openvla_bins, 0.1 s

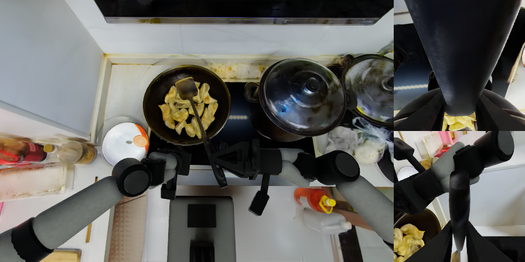R 44 64 397, -98 -2 22, -18 -45 -87, 14. L -67 86 582, 4 -5 100, -99 -14 3, 31. Camera 763, 0 -25 -97

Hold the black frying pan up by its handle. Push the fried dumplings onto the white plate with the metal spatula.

128 128 128 128 128 128 0 127 126 120 125 127 129 1
